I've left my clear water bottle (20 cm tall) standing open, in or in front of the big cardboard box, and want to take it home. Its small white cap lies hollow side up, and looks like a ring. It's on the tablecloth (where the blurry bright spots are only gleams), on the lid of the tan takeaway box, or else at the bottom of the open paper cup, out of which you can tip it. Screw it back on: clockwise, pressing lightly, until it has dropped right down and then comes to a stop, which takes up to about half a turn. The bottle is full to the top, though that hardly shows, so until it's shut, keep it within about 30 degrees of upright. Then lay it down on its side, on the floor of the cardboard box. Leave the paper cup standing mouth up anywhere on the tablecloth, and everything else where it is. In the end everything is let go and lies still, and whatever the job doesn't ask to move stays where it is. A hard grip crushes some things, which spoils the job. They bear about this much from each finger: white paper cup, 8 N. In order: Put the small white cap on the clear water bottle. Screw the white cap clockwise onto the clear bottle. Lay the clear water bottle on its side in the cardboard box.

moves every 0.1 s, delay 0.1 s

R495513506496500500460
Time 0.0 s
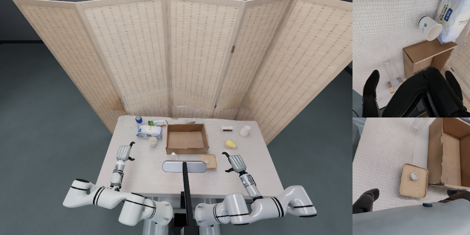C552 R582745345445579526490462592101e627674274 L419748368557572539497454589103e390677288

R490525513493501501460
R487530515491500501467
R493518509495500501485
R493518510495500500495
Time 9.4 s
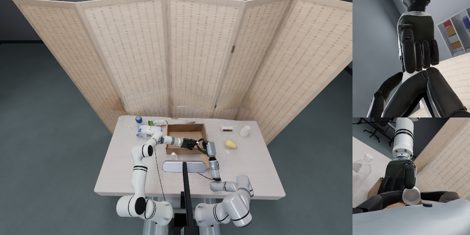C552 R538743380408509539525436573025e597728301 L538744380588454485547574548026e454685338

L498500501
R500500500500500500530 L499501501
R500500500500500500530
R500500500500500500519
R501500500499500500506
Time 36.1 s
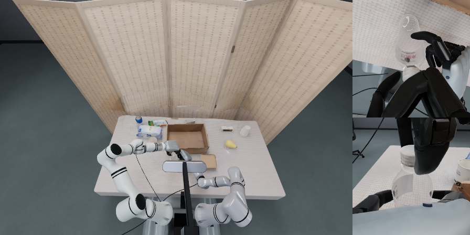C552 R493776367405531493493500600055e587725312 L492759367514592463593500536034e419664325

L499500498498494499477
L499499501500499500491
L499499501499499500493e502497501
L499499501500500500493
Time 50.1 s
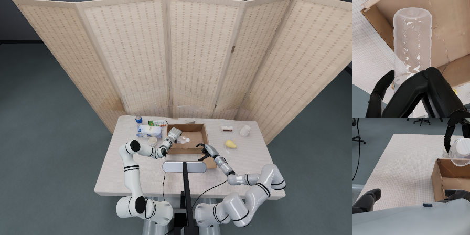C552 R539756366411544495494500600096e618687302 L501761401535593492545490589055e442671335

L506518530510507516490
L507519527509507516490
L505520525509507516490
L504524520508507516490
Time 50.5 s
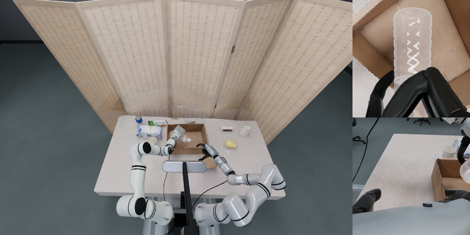C552 R539756366411544495494500600096e618687302 L504768412513599503557490581055e454679337

L501528515508507517490
L500532508506507516490
L500535504505506514490
L499522503504503509490
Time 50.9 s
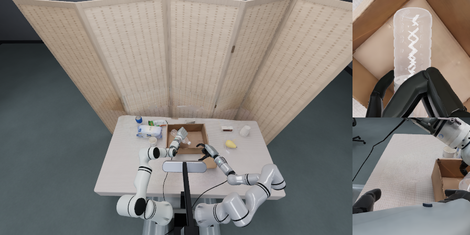C552 R539756366411544495494500600096e618687302 L506780416491599512567497574055e463691336

L498520502502501505490
L496521505503501504490
L496523503502501504490
L497515501
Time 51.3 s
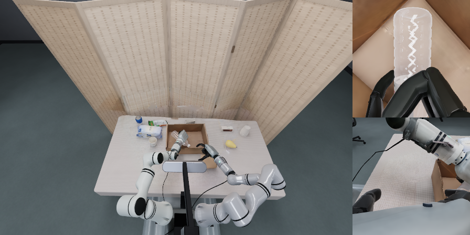C552 R539756366411544495494500600096e618687302 L506790417484597516570500572055e467701334

L497509503
L496509504
L497511502
L497510502
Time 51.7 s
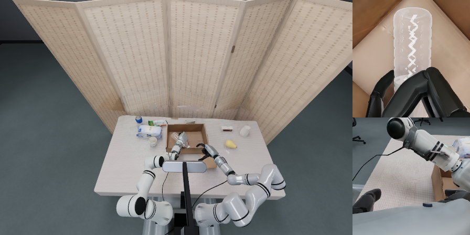C552 R539756366411544495494500600096e618687302 L506795416483597516570500571055e468707331

L497505503
L497504503
L497505503
L497506503
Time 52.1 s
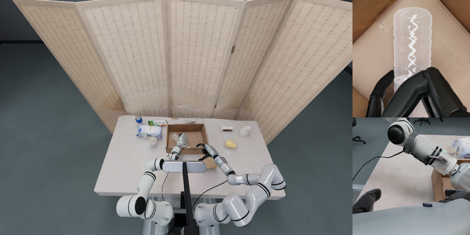C552 R539756366411544495494500600096e618687302 L506799416483597516570500571055e469712329

L497505502
L497503502
L497502501
L497502500
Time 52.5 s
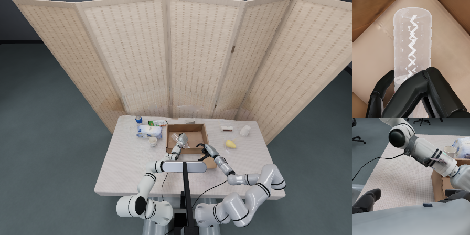C552 R539756366411544495494500600096e618687302 L506800417483597517570500571055e470715327

L497502499
L497502499
L497502499
L497502500
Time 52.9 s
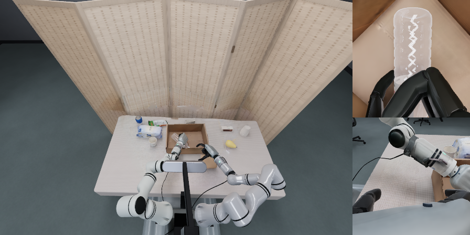C552 R539756366411544495494500600096e618687302 L506800417483597517570499571055e470715327

L498502500
L498502499
L499501499
L500501499
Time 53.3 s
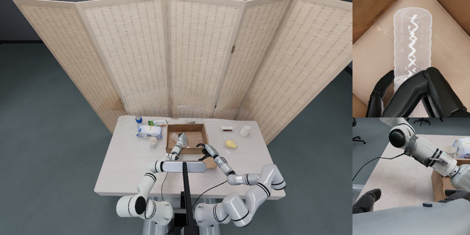C552 R539756366411544495494500600096e618687302 L505800418483597517570500572055e470715327

L500502499
hold
hold
hold
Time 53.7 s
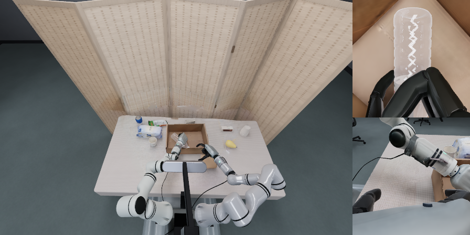C552 R539756366411544495494500600096e618687302 L505800418483597517570500572055e470715327

hold
hold
L500501498500500500533
L500501498500500500533
L500501499500500500524
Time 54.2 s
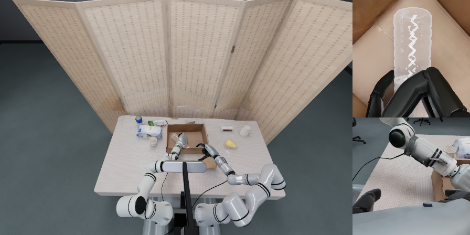C552 R539756366411544495494500600096e618687302 L505800417483597517570500572064e469715327

L501498501501500500507
hold
hold
hold
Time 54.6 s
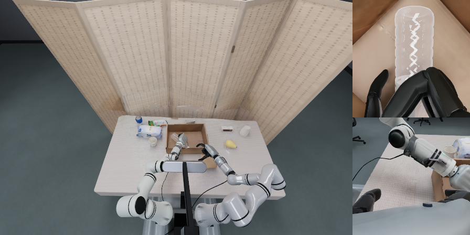C552 R539756366411544495494500600096e618687302 L505800417483597517570500572075e469714328

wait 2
L500485500
L500470499
L498455500
L496452497
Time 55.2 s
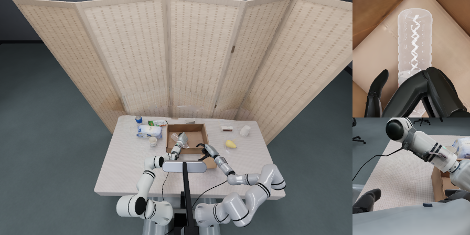C552 R539756366411544495494500600096e618687302 L505795416482597516570501571075e468707331

L495451490
L494448487
L494445485
L493444484
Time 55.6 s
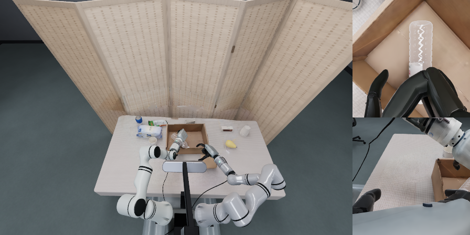C552 R539756366411544495494500600096e618687302 L503773411482597517570500572075e464683336

L496466490
L499488498
hold
hold
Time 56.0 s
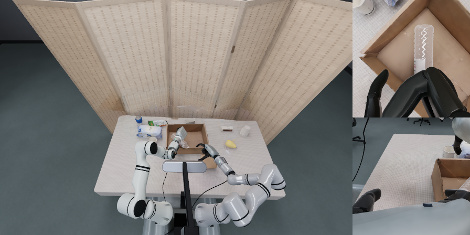C552 R539756366411544495494500600096e618687302 L502762408483597517570500572075e462671335

hold
hold
hold
hold
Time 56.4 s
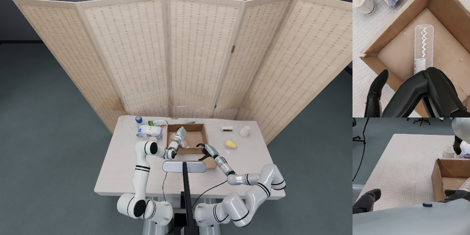C552 R539756366411544495494500600096e618687302 L502762408483597517570500572076e462671335

hold
hold
hold
hold
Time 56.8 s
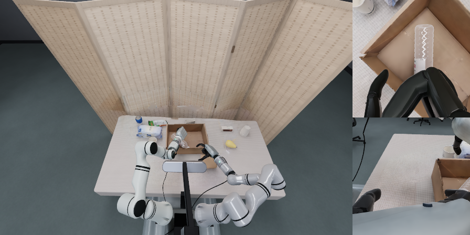C552 R539756366411544495494500600096e618687302 L502762408483597517570500572076e462671335

hold
hold
hold
hold
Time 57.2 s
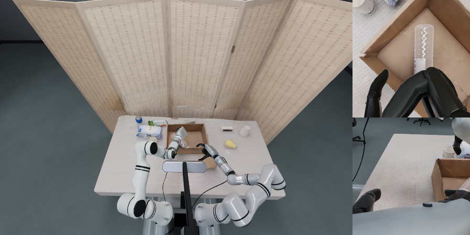C552 R539756366411544495494500600096e618687302 L502762408483597517570500572076e462671335

done
